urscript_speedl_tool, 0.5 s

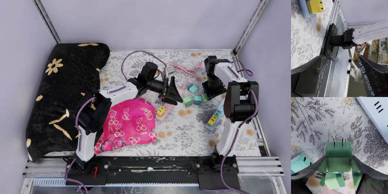R 336 902 544, 32 95 1, 18 -5 -98, 41. L 142 774 439, 94 26 -21, 19 -93 -30, 69. Camera 964, -1 86 51, 100 1 0

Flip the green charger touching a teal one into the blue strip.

speedl(in_tool([-0.112, 0.069, -0.132, 0.61, 0.01, -1.42]), a=5) # right
rq_move(178) # right
speedl(in_tool([-0.002, 0.001, 0.006, -0.01, -0.01, 0.00]), a=5) # left
rq_move(51) # left
